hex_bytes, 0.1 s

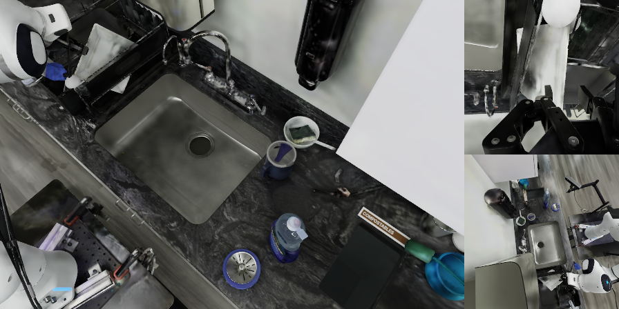R -485 706 748, 8 84 54, -90 -17 40, 43. Camera 955, -2 88 47, 100 2 0

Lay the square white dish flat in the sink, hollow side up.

800800800800800800844
